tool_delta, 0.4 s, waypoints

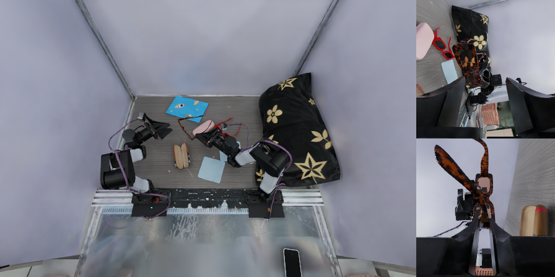R -60 770 465, -77 -6 64, 4 99 14, 17. L -220 727 492, 79 -8 61, 5 -98 -20, 72. Camera 954, -1 87 50, 100 1 0

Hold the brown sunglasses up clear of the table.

R501473506511499501486 L500500500
